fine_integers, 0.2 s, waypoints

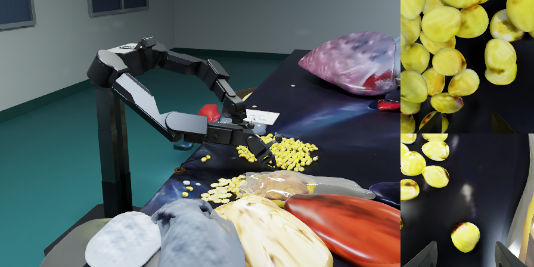R 677 -22 46, 58 27 -77, 42 -91 0, 45. L 448 249 37, 8 -4 -100, -51 -86 -1, 38. Camera 951 -1663 790, -32 88 -34, 94 35 0
67693,-2206,4558,-27546,-6083,-9915,4456,44800,24865,3708,30098,-8302,1331,3823

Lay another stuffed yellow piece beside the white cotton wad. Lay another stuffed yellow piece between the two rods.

67836,-2401,4579,-27596,-6088,-9898,4478,45182,25830,4189,30230,-8010,1405,3962
